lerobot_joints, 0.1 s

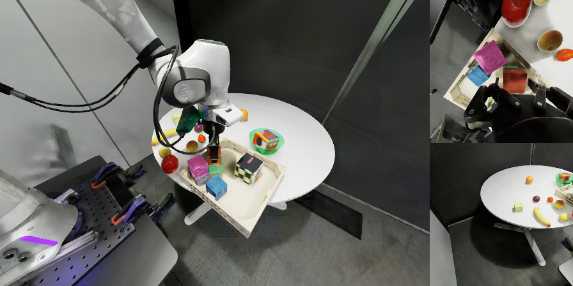R joints -16 19 -5 -133 3 151 26, 481 -193 94, -1 0 -100, 76 65 -1, 80. Camera 204 -440 468, 57 50 -65, 64 -76 -2
{"j1.pos": -16.4, "j2.pos": 18.7, "j3.pos": -5.1, "j4.pos": -133.3, "j5.pos": 2.9, "j6.pos": 151.4, "j7.pos": 25.9, "grip.pos": 90}

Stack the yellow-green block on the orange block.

{"j1.pos": -15.7, "j2.pos": 12.6, "j3.pos": -5.5, "j4.pos": -133.9, "j5.pos": 1.6, "j6.pos": 145.3, "j7.pos": 27.2, "grip.pos": 91}
